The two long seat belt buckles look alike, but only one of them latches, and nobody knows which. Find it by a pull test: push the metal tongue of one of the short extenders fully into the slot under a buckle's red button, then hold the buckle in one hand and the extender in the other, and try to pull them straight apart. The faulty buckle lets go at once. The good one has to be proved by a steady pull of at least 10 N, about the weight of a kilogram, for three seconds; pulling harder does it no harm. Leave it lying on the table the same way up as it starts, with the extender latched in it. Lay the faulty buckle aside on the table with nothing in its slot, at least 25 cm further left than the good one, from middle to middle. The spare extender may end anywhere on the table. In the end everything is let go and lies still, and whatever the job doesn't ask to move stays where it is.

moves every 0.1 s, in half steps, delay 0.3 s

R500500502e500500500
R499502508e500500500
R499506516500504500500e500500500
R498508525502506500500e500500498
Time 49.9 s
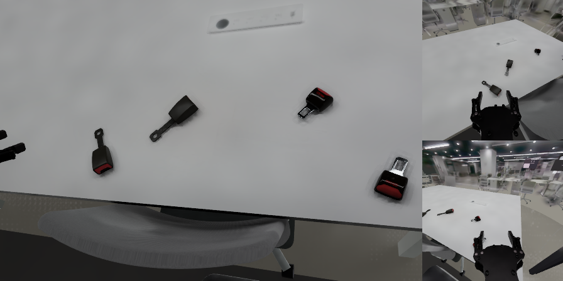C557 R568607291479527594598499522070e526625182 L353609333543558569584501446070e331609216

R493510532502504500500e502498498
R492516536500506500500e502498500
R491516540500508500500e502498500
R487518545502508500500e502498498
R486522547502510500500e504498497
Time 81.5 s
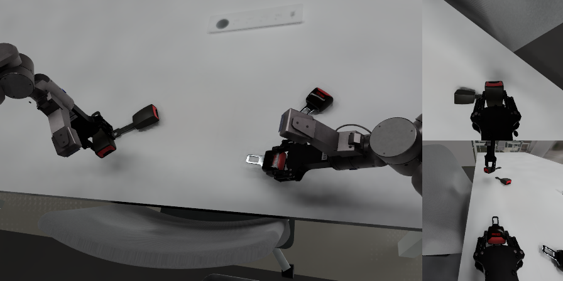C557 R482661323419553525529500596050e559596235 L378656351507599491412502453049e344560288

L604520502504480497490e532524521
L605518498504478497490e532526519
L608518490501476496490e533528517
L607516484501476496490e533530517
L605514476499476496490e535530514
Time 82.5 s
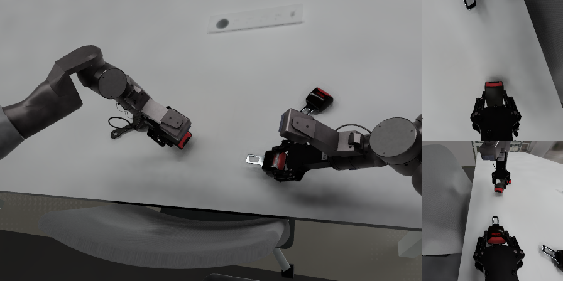C557 R482661323419553525529500596050e559596235 L427663350513599500443508419049e360572297

L569502454491478497490e529528503
L561500453491480497490e527526502
L552500459491484497490e522522500
L544498462493486497490e518520501
L535498468494488499490e514516500
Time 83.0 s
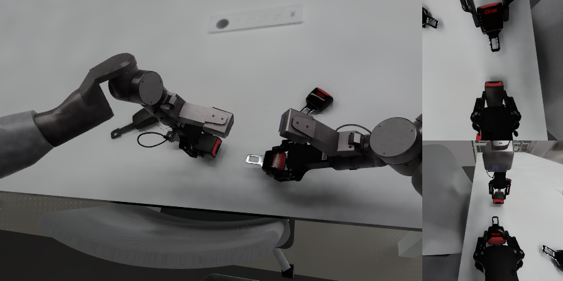C557 R482661323419553525529500596050e559596235 L445664340515599498462504408049e367579298

L526498475496492499490e512512500
L516500485e506508499
L507500493e502504500
L504500497
hold
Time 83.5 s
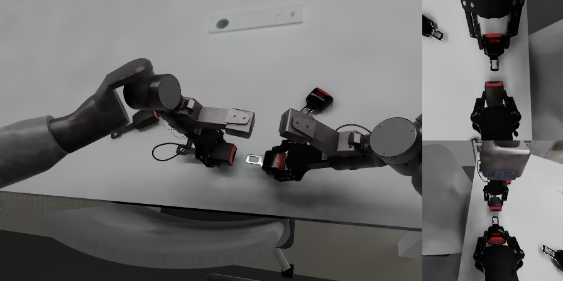C557 R482661323419553525529500596050e559596235 L452663333516599495470500405049e371582298

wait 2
L500510498
L500518498
L500522498
L500522500
L498520500e507492503
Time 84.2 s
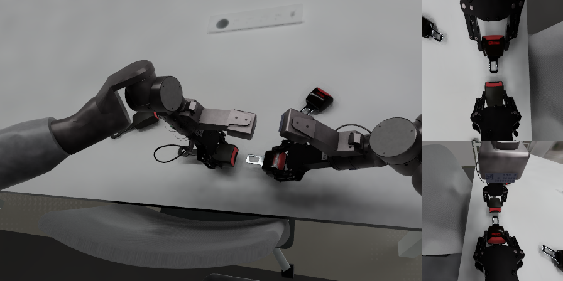C557 R482661323419553525529500596050e559596235 L453664333517599495470501405049e371583298

L498518500e505488505
L495512505
L498508502
L500504500498500500521
L500502500498500500521
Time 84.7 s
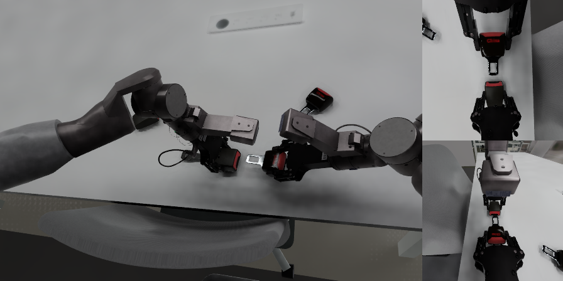C557 R482661323419553525529500596050e559596235 L453669333517599495470500405049e372583298

L498502500500500500517
hold
hold
hold
hold
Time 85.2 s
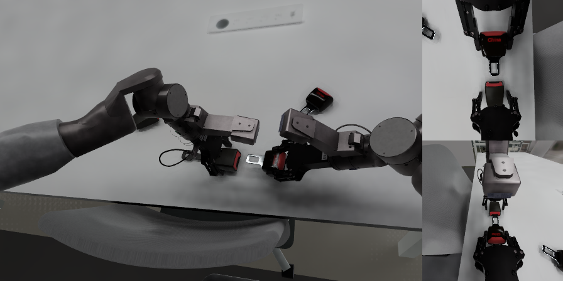C557 R482661323419553525529500596050e559596235 L453669333517598495470500405069e372583298

L500500500496500487500
L502500500491500471500
L496502501488498468500
L498502498488498468500
L498500502490498467500
L497502505490496467500
L494504503493496483500
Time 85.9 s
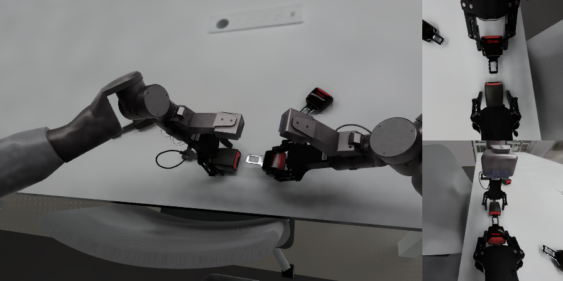C557 R482661323419553525529500596050e559596235 L454669332535593489469500405069e365587295

L494504503e496496499
L500498502500500500460
L499500504502500500460
L500500502500500500471
L500500502500500500479
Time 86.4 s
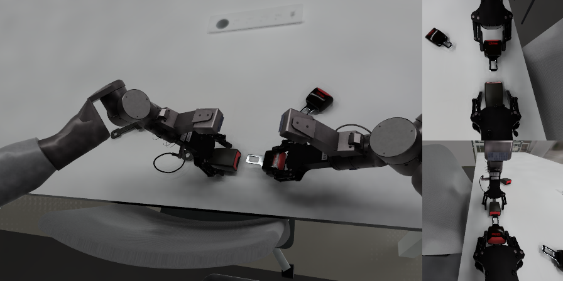C557 R482661323419553525529500596050e559596235 L454669332551585484470500404063e359590292

L500500502500500500479
L500500500500500500479
L504490499
L508478499
L513468496
L515464495
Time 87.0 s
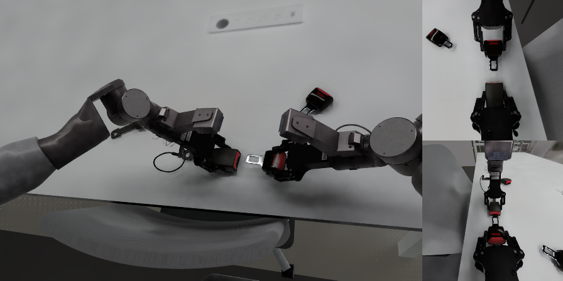C557 R482661323419553525529500596050e559596235 L454669332550585484471500404049e359590292

L516466497
L512472498
L508484499
L506492499
L502494500
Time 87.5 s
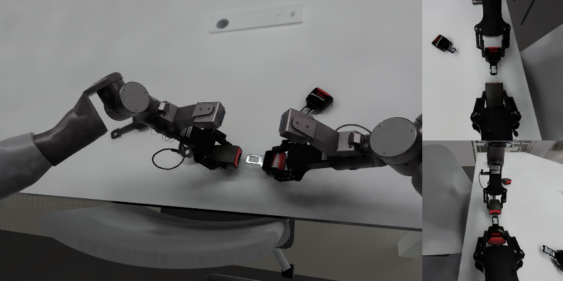C557 R482661323419553525529500596050e559596235 L456663332550585484471500404049e359588293

L502494500
L502494500
L502494500
L502496500
hold
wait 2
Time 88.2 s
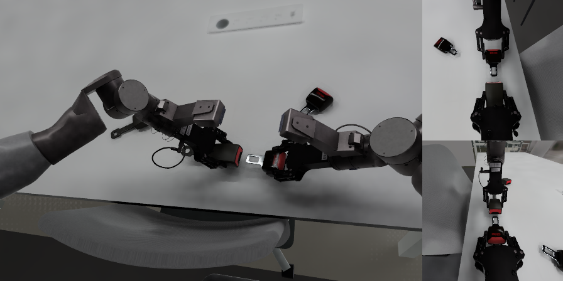C557 R482661323419553525529500596050e559596235 L457662332550585484470500405049e359587293

R494500501 L506500497
R489500504500502500490 L511500496
R490498504 L510500496
R488498500 L511500496
R486500502 L511500496
R484500503 L511500496
R486500502 L510502496
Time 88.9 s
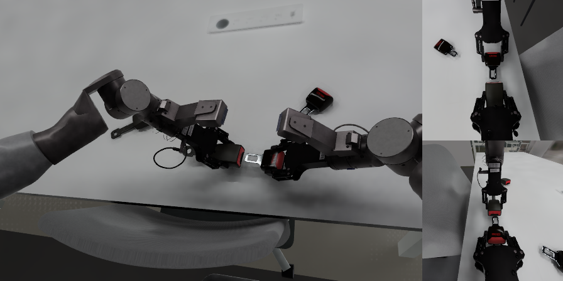C557 R481661324420553526531500595050e559597235 L458662331550585484471500404049e360588293

R488500502 L511502496
R488500502 L511502496
R490500502 L510500496
R490500502 L508502499
R488500502 L511500496
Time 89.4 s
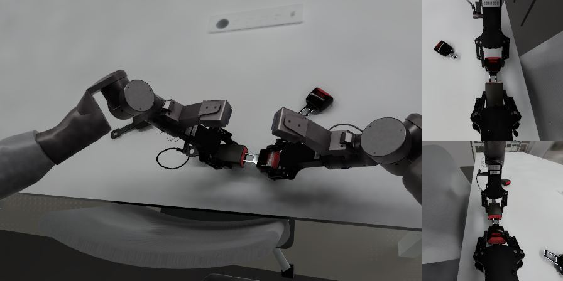C557 R479661325419553526531500595050e558597236 L460662330550585484470500404049e361588293

R486498502 L515500493
R488498502 L513500494
R488498500 L513500494
R486498502 L511500494
R484498503 L515500493
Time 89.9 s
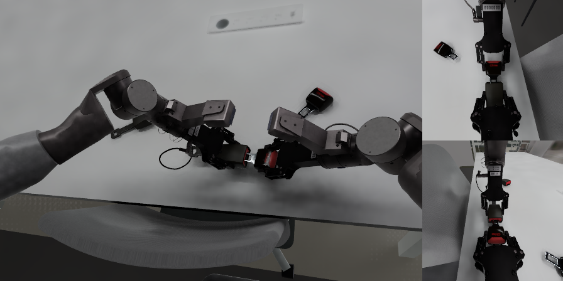C557 R477661325420553526531500595050e558598237 L462662330550585485471500404049e362588294

R486498502 L513500494
R492500501 L509500494
R492498499 L509500492
R492498499 L509500492
R492498499 L509498492
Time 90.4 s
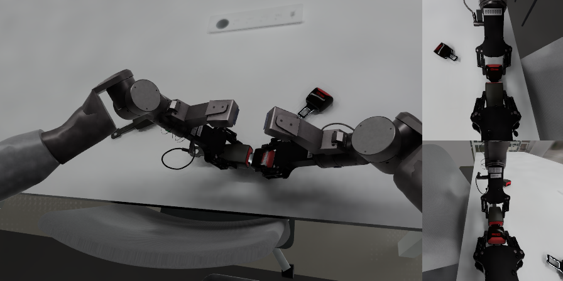C557 R476661326420554526531500595050e557598238 L463662330550585485471500404049e363588294

R492498499 L507498493
R492498499 L507498493
R492496499 L507498493
R492496499 L507498493
R492498499 L507498493
R492496499 L507498493
R492496499 L507498495
R492496499 L507498495
R492496499 L507498493
R496496499 L503498495
R498496498 L499498496
R500496498 L497498496
R504496497 L494498499
R506498497 L492498499
R508500497 L488500502
R510500498 L487502504
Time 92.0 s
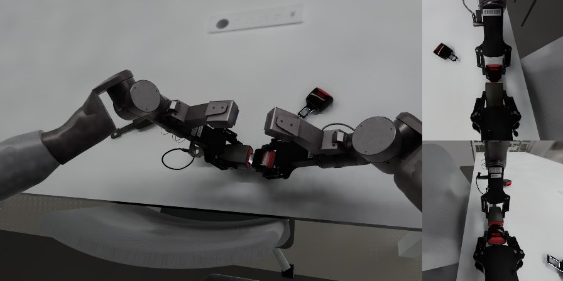C557 R476661325419553526530500595050e558598238 L463662330551585484470500404049e363588294

R514500498 L483502507
R516502499 L481504509
R518504501 L478506512
R520504501 L474506515
R522506500 L472508517501496504490
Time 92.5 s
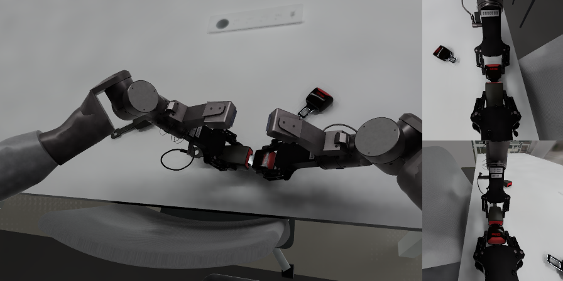C557 R476660324419552525529500596050e558597237 L463661329552584483469500405049e362588294

R523508502 L474510517501494504490
R523508504 L473510519501494506490
R523508504 L473512519501494506490
R523508504 L473512519503494506490
R523510504 L475512519503494506490
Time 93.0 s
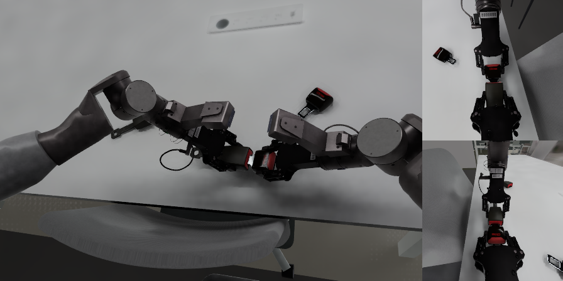C557 R476659324418552524528500596050e558597236 L463660328552583482468500405049e362588294

R523510504 L473512519501494506490
R521510505 L473512519501494506490
R521510505 L473512519501494506490
R523510504 L473512519501494506490
R523510504 L473512519501494506490
R523510504 L473512519501494506490
R523510504 L473512519501494506490
R521510505 L473512519501494506490
R523510504 L473512519501494506490
R523510504 L473512519501494506490
R523510504 L473512519501494506490
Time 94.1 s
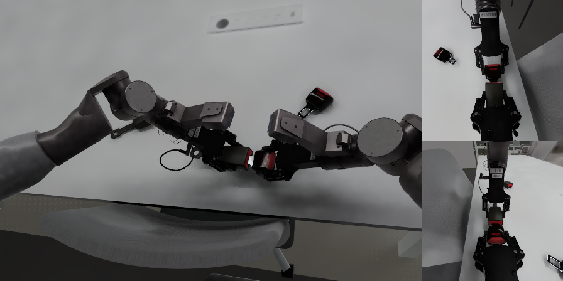C557 R476659324418551524528500596050e558597236 L463660328553583482468500405049e361588293

R523510504 L473512519501494506490
R521510505 L473512519501494506490
R521510505 L473512519501494506490
R523510504 L473512519501494506490
R523510504 L473512519501494506490
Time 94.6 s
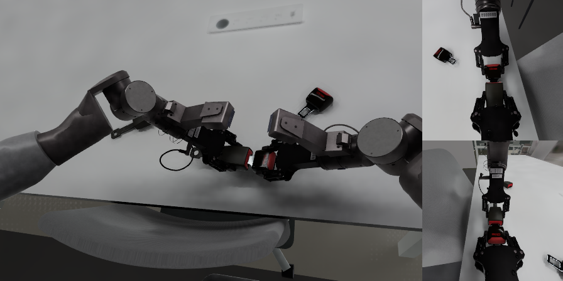C557 R476659324418551524528500596050e558597236 L463660328553583482468500405049e361588293

R521510505 L473512519501494506490
R523510504 L473512519501494506490
R523510504 L473512519501494506490
R521510505 L473512519501494506490
R521510505 L473512519501494506490
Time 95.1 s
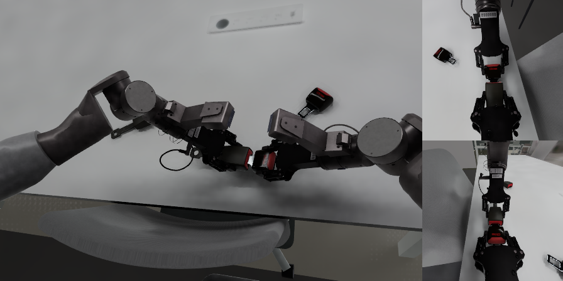C557 R476659324418551524528500596050e558597236 L463660328553583482468500405049e361588293

R523510504 L473512519501494506490
R523510504 L473512519501494506490
R523510504 L473512519501494506490
R521510505 L473512519501494506490
R521510505 L473512519501494506490
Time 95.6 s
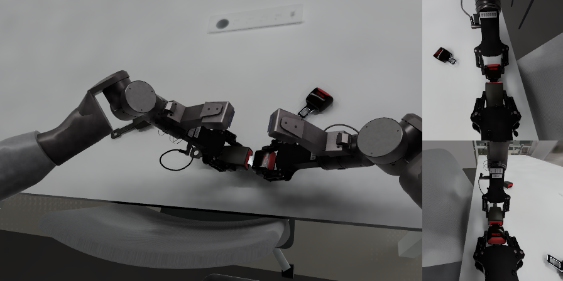C557 R476659324418551524528500596050e558597236 L463660328553583482468500405049e361588293

R523510504 L473512519501494506490
R523510504 L473512519501494506490
R523510504 L473512519501494506490
R521510505 L473512519501494506490
R523510504 L473512519501494506490
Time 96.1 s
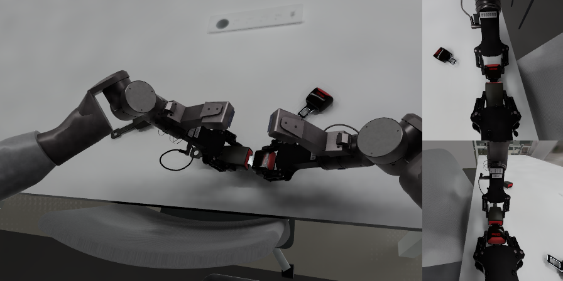C557 R476659324418551524528500596050e558597236 L463660328553583482468500405049e361588293

R523510504 L473512519501494506490
R521510505 L473512519501494506490
R523510504 L473512519501494506490
R523510504 L473512519501494506490
R521510505 L473512519501494506490
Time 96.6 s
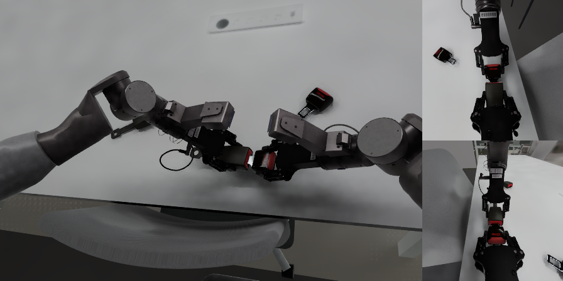C557 R476659324418551524528500596050e558597236 L463660328552583482468500405049e361588293

R523510504 L473512519501494506490
R523510504 L473512519501494506490
R523510504 L473512519501494506490
R515520506 L481522518501494506490
R508528509 L488530514501494506490
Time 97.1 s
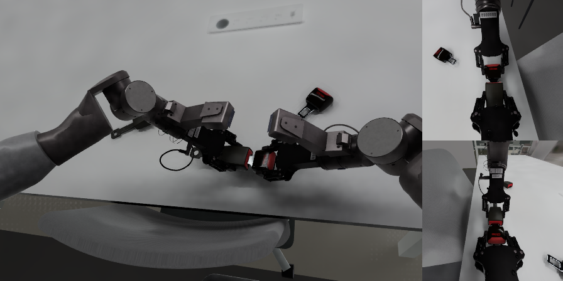C557 R476659324418551524528500596050e558598237 L463660328552583482468500405049e362588294

R503528508 L490530512501496506490
R499528504 L495528507
R497528505 L501528504
R496528503 L498528500
R498524500 L496522501
R498516500 L498516500
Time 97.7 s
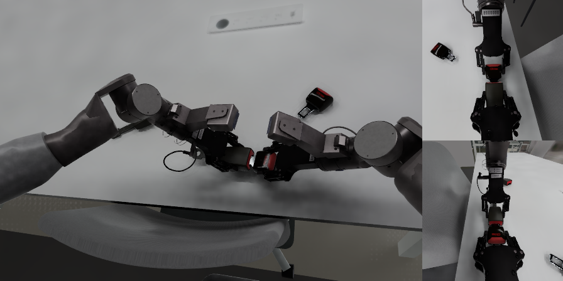C557 R476665325419553526530500595050e557599238 L463666330551585484470500405049e363590294

R500512500 L498512500
R500506500500500500520 L498506500500500500521
R500504500500500500520 L498504500500500500521
R500502500500500500516 L496504501500498500517
L490506504
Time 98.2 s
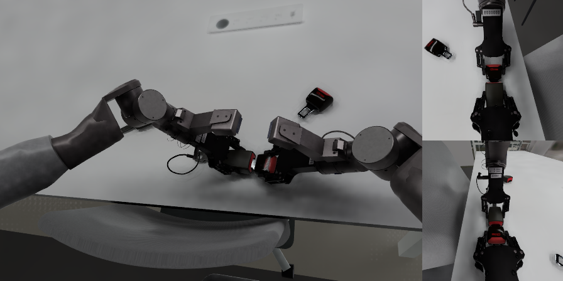C557 R476668325419553526530500595052e555600238 L463669330551585484470500405051e364591293

L489508506
L491506506
L494504503
R502490500 L492492503
R504478499 L492478503
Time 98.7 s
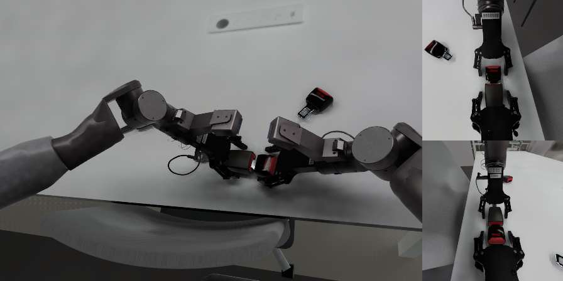C557 R476668325419553526530500595069e555600238 L463669329551584484470500405069e364591293

R508470499 L494468503
R510466500 L496466503
R510468500 L494468503
R509476503 L496476503
R510478500 L495478505
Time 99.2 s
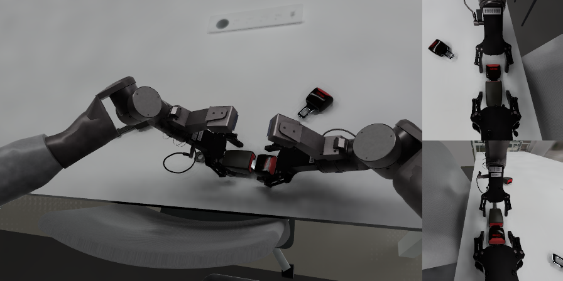C557 R476664325419553525530500595069e557599238 L462665330551585484471500404069e363590293

R514474498 L492474503
R516470499 L489470506
R516470499 L489468506
R516470497 L489468506
R514474498 L491474506
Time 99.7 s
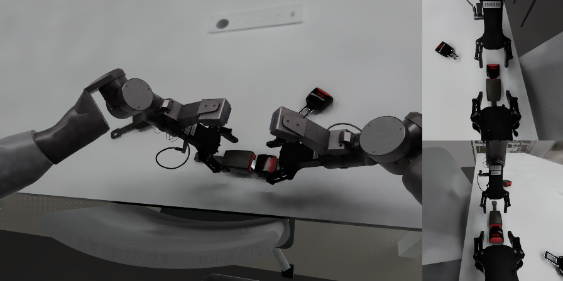C557 R479659324419553525530500595069e559596236 L460660330551585484471500404069e360587293

R508484501 L496484503
R504494501 L500494500
R502498502 L502496500
R502498502
R502498502
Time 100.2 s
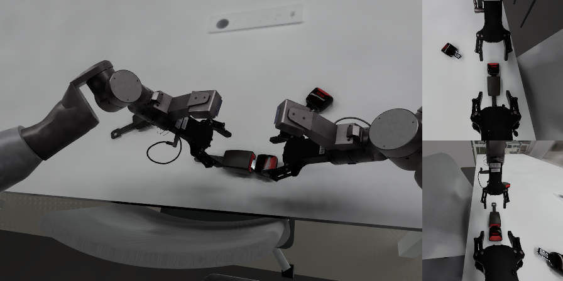C557 R481654323419553525530500595069e561594234 L457655331551585484471500404069e358585293

R502498502
hold
hold
hold
hold
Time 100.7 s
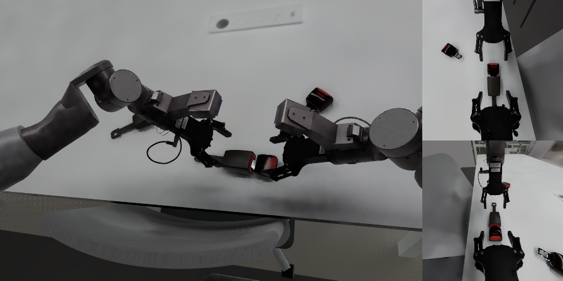C557 R481653324419553525530500595069e561594234 L457654331551585484471500404069e358585293

hold
hold
hold
hold
hold
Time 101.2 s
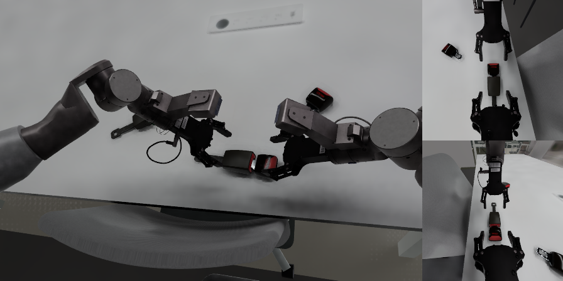C557 R481653324419553526530500595069e561594234 L458654331551585484471500404069e358585293

hold
hold
hold
hold
hold
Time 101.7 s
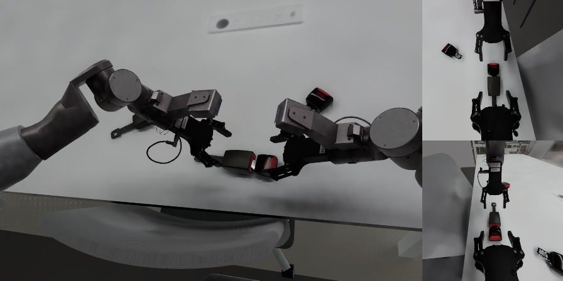C557 R481653324419553526530500595069e561594234 L458654331551585484471500404069e358585293

done
